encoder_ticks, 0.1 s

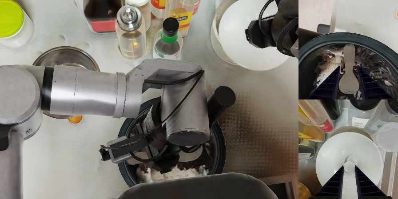R joints -47 -75 34 -115 -68 77 -50, 427 -277 170, 41 7 -91, 17 -99 0, 27. L joints -95 21 -84 -98 98 89 -110, 197 0 103, -22 29 -93, 96 21 -16, 40. Camera 159 4 956, 18 -2 -98, -13 -99 0
1508,1195,2438,738,1270,2927,1475,27,973,2286,1095,939,3166,3062,801,40

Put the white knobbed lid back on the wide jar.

1449,1283,2477,827,1343,2970,1563,0,973,2284,1094,940,3165,3061,800,42
